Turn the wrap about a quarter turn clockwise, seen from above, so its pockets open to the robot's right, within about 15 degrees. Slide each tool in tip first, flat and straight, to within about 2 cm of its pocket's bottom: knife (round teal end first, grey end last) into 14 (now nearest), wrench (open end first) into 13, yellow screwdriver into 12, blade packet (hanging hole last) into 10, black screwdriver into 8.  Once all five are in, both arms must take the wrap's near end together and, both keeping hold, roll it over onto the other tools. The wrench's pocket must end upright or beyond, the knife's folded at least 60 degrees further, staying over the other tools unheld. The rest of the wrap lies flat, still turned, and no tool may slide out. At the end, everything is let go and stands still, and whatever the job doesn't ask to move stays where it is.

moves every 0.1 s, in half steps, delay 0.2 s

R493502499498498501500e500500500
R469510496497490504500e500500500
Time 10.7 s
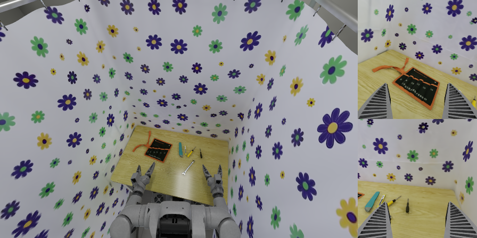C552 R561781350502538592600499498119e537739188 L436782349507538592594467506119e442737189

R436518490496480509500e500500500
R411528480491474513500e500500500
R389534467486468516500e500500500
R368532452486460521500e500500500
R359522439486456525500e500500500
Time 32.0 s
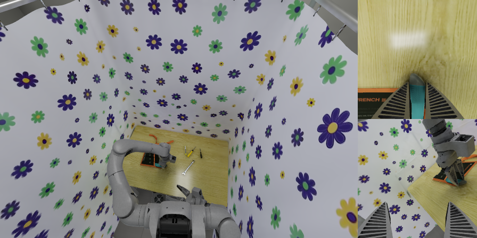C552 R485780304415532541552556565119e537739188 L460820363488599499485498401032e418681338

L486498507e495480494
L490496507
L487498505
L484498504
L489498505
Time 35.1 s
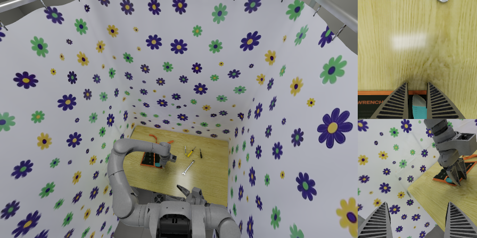C552 R485780304415532541552556565119e537739188 L462820365489599500484498401038e420681339

L500500500500500500490
L500500500500500500490
L500500500500500500490
L500500500500500500490
L500500500500500500492
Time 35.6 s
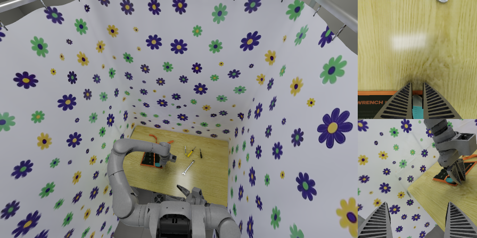C552 R485780304415532541552556565119e537739188 L462820365490599500484498401019e420681339

L500500500500500500494
hold
hold
hold
hold
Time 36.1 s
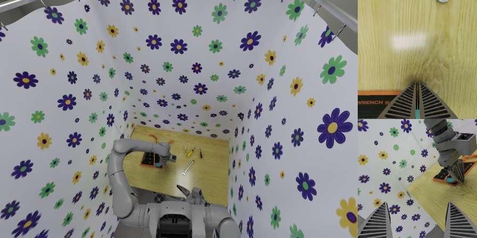C552 R485780304415532541552556565119e537739188 L462820365490599500484498401003e419680338

hold
L489500501
L478500505
L471500506
L472498507
L478498505
L482498505
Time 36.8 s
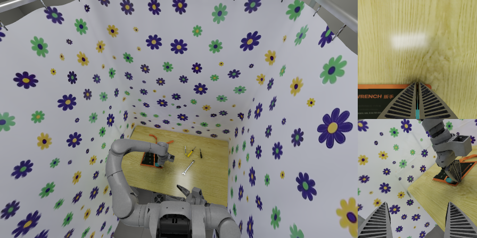C552 R485780304415532541552556565119e537739188 L457820365489599499485498401003e417680338

L490500503
L499498503
hold
hold
L504476500502502499521
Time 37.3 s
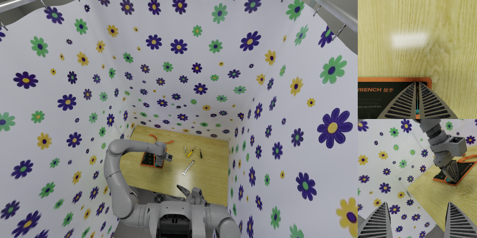C552 R485780304415532541552556565119e537739188 L454820366489599499485498401003e415678336

L509452500502500499521
L539450502503484496512
L566460502504468494500
L585480500503458492500
L598492495502450490500
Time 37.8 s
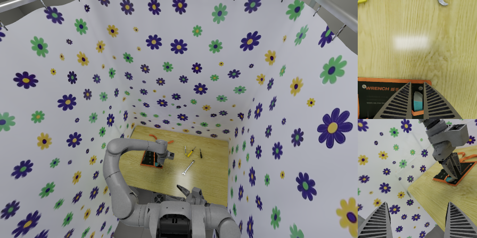C552 R485780304415532541552556565119e537739188 L461811367493600501492501400023e415676336

L603504490500448491500e556550526
L611506493502446490500
L631500506505440488500e590494515
L648500508506434486500e599484510
L653500519508430485500e599486506
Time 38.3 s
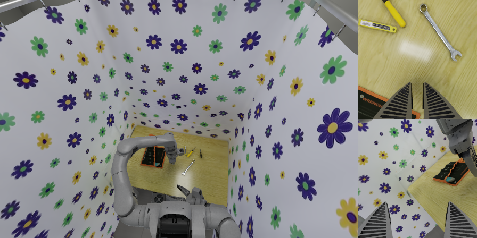C552 R485780304415532541552556565119e537739188 L485809365501600502530501405023e424685340

L650502525511430486500e595496501
L618506521509446491500
L588508509505464493500
L556508501504478494500
L537506497500484496500e537484493
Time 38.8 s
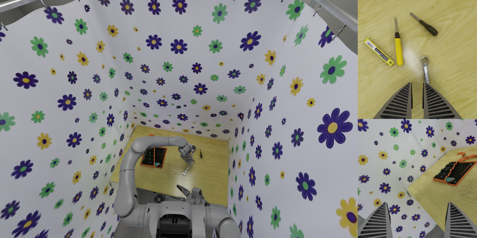C552 R485780304415532541552556565119e537739188 L517810366510599510572500431023e443685341

L520504495499492498500e528478493
L512492505
L504496500
hold
hold
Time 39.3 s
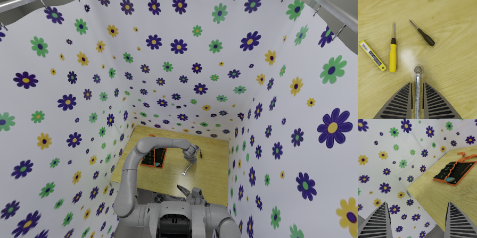C552 R485780304415532541552556565119e537739188 L523812366511599512578499438023e449684340

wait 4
L502516504
L503528505500502500500
L501528506
L499524503e520498495
L498522501e520494495
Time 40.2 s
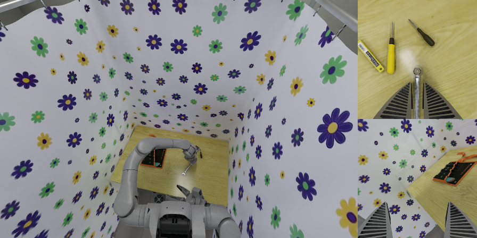C552 R485780304415532541552556565119e537739188 L524814366511599512578498438023e450685340

L505512506
L504508503
L499510503
L499512503
L499514503e512498496
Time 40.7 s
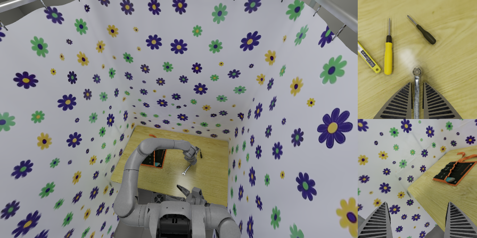C552 R485780304415532541552556565119e537739188 L524818366511599511578498437023e453685340

L499514503e512496496
L503506505
L502506504
L501506502
L500504500
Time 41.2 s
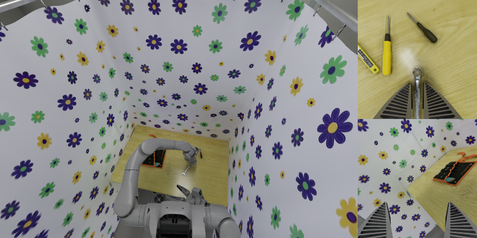C552 R485780304415532541552556565119e537739188 L524821366511599511578499437023e455686339

hold
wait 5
L498500501500500500495
L498500501500500500495
L498500501500500500490
L500500500500500500491
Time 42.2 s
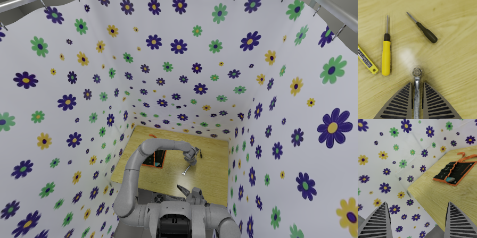C552 R485780304415532541552556565119e537739188 L524821366511599511578498437020e455686339

L500500500500500500493
L500500500500500500495
L500500500500500500495
L500500500500500500495
L500476500500500500505
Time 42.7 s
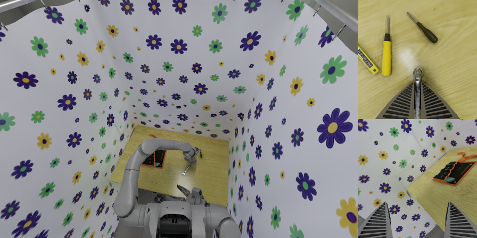C552 R485780304415532541552556565119e537739188 L524821367511599511578499437010e455686339

L500454500
L488446499500508500500
L475452499500516500500
L447468502500534500500
L426484504500550500500
